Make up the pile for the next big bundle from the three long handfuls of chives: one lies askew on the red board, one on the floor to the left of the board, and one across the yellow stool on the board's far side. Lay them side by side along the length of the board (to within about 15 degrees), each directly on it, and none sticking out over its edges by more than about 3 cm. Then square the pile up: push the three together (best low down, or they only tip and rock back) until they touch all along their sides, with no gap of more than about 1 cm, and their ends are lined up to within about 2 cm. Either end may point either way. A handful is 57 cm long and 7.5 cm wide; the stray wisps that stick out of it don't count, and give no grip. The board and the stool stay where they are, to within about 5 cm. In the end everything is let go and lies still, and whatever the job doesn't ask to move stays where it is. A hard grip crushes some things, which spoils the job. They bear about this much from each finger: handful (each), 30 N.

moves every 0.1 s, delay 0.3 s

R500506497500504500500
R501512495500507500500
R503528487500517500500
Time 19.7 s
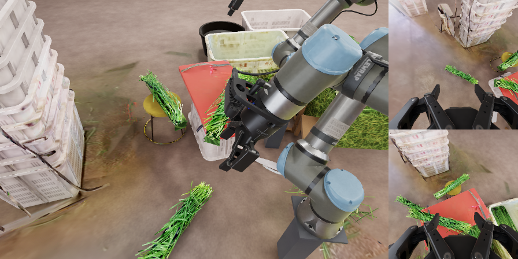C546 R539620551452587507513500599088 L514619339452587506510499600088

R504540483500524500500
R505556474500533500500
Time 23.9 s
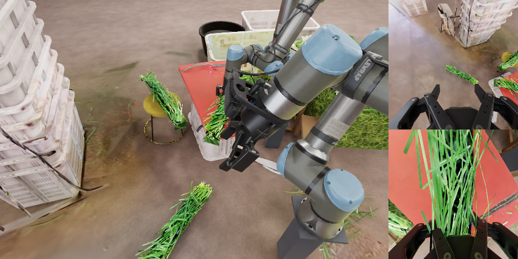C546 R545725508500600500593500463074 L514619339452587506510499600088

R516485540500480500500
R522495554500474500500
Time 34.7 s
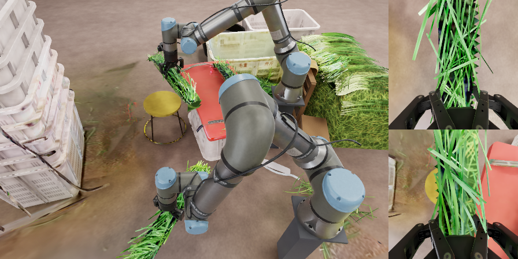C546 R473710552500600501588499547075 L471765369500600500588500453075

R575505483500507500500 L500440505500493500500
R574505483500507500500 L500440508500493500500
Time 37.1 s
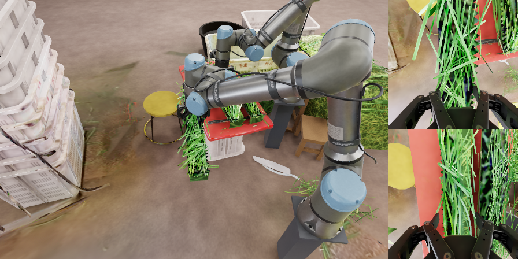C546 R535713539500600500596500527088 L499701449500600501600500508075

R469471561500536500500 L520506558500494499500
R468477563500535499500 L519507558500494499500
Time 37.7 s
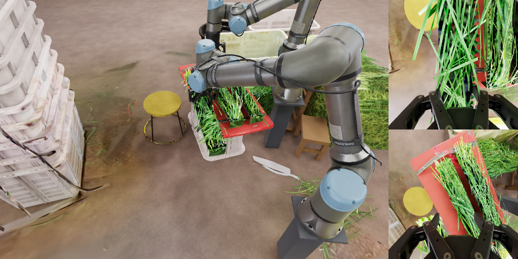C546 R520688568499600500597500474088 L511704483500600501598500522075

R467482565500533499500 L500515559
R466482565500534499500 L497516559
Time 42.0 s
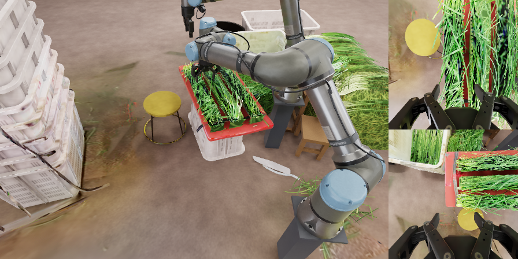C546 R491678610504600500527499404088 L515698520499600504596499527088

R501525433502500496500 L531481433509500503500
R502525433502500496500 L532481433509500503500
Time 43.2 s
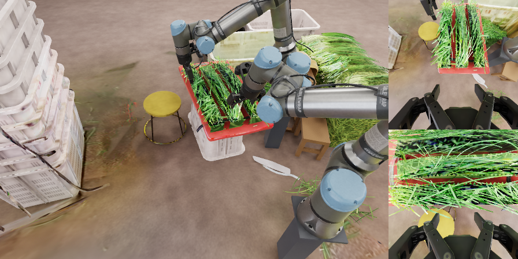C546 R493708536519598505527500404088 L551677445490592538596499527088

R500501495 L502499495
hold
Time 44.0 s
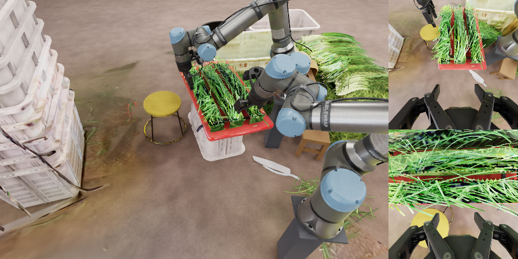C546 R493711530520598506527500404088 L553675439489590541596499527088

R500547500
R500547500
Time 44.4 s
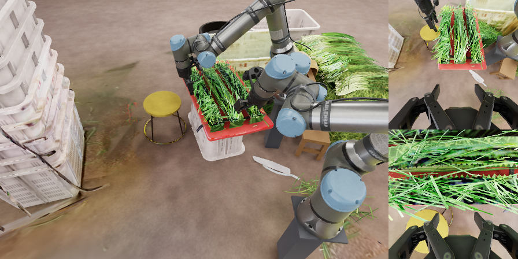C546 R493721530520598506527500404088 L553675439489590541596499527088

R519509505
R520502506
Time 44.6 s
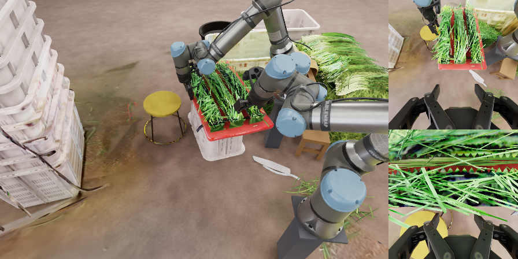C546 R494731530520598506527500404088 L553675439489590541596499527088

R521498507
R522498507
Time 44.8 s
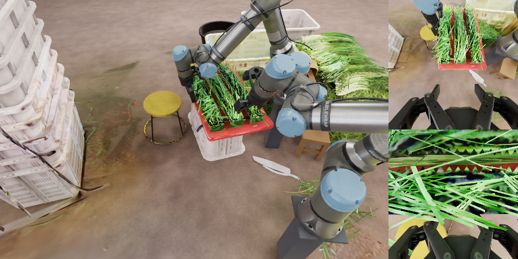C546 R496734531521598506527500404088 L553675439489590541596499527088

R522499507
R522499507
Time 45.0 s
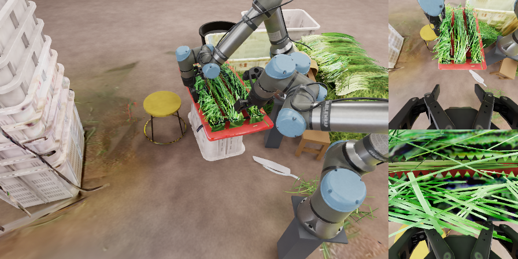C546 R501734532520598506527500404088 L553675439489590541596499527088

R521499508
R522499508
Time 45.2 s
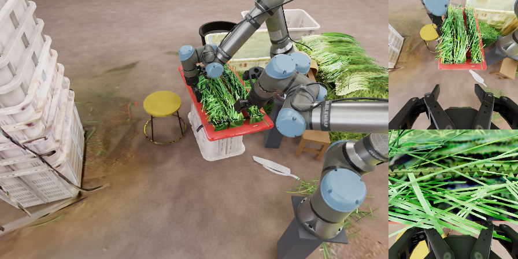C546 R505734533521598506527500404088 L553675439489590541596499527088

R523499508
R523499507
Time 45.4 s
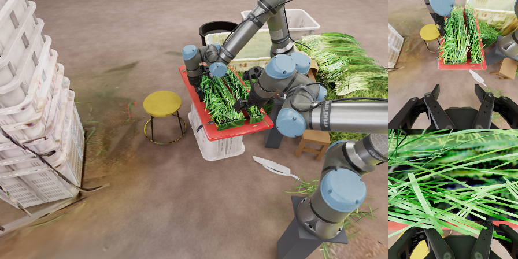C546 R509734534520598505527500404088 L553675439489590541596499527088

R520499507
R517499506
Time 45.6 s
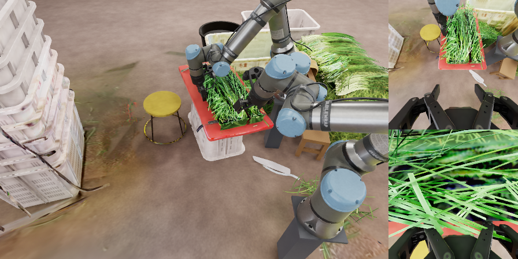C546 R513734535520598505527500404088 L553675439489590541596499527088

R510499504
R505499502
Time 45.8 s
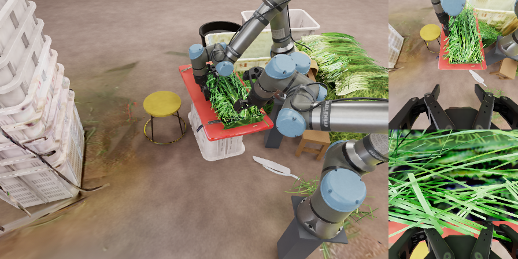C546 R517734536520598505527500404088 L553675439489590541596499527088

hold
hold
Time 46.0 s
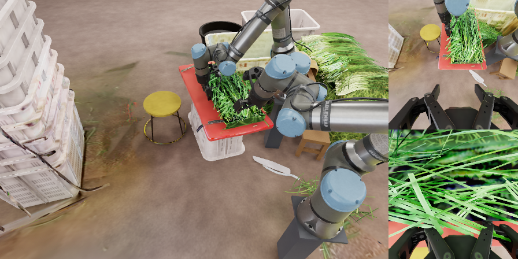C546 R519734537520598505527500404088 L553675439489590541596499527088

hold
hold
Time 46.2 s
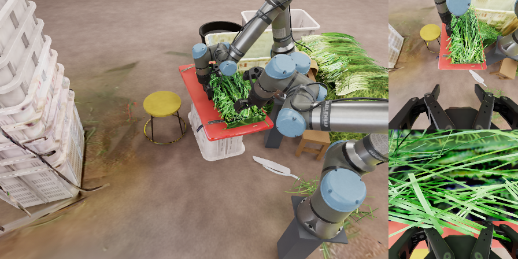C546 R519734537520598506527500404088 L553675439489590541596499527088

R495495500
R491490498
R487473497
R488461496
R491441497
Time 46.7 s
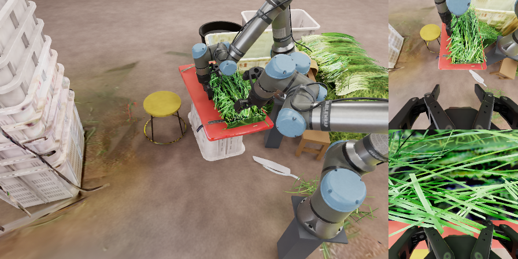C546 R518732537521598506527500404088 L553675439489590541596499527088

R494431497
R496422498
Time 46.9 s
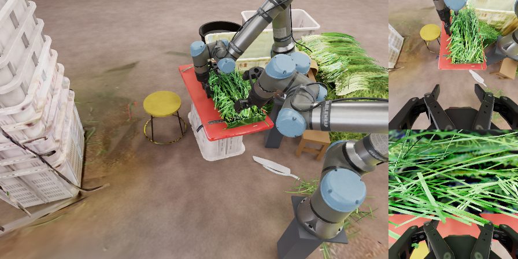C546 R516726537521598506527500404088 L553675439489590541596499527088

R496423498
R497431498
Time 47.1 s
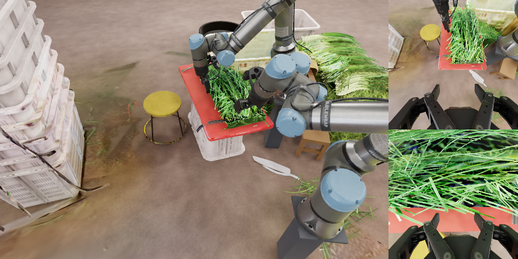C546 R516714537521598506527500404088 L553675439489590541596499527088

R497439498
R497459498
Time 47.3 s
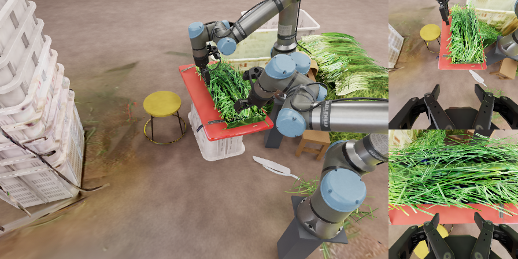C546 R515700537521598506527500404088 L554675439489590541596499527088

R497472498
R498488499
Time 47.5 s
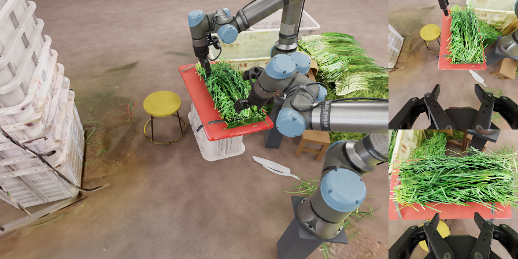C546 R515688536521598506527500404088 L554675439489590541596499527088

R498493499
R498499499
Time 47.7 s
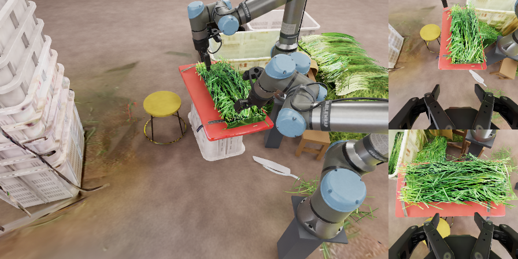C546 R515683536521598506527500404088 L554675439489590541596499527088

R498499499
R498499499
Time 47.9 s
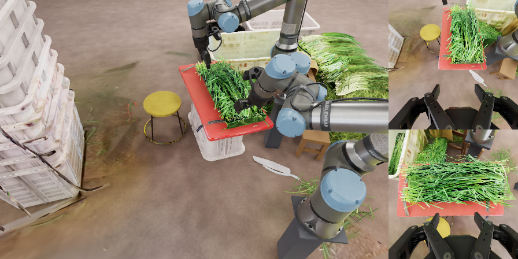C546 R515681536521598506527500404088 L553675439489590541596499527088

R498499499
hold
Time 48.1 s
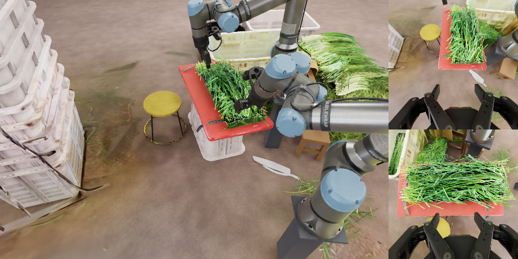C546 R515681536521598506527500404088 L553675439489590541596499527088

hold
hold
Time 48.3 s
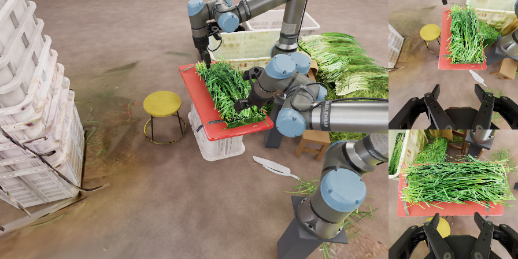C546 R515681536520598506527500404088 L554675439489590541596499527088

hold
hold
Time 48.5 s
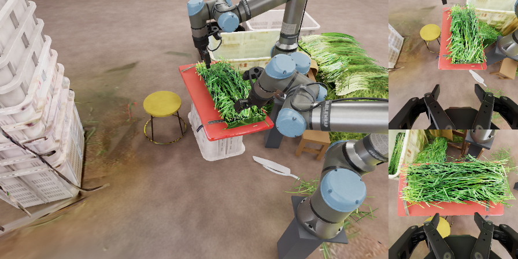C546 R514681536520598506527500404088 L554675439489590541596499527088

hold
hold
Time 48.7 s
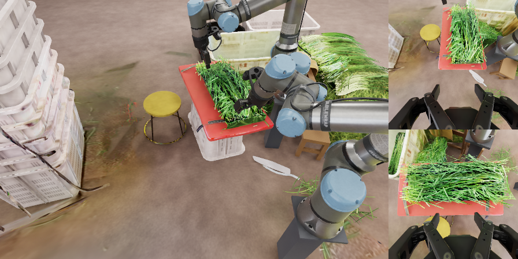C546 R514681536520598506527500404088 L554675439489590541596499527088

hold
hold
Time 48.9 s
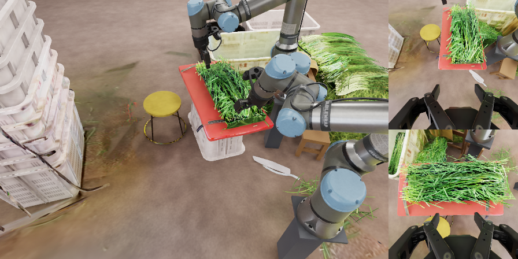C546 R514681536520598506527500404088 L554675439489590541596499527088

hold
hold
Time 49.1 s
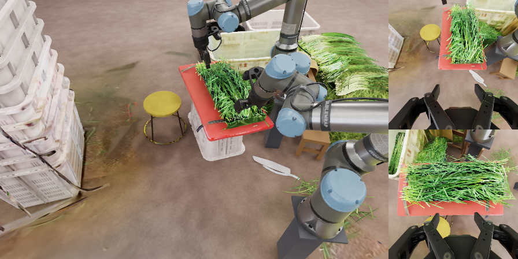C546 R514681536520598506527500404088 L554675439489590541596499527088

done
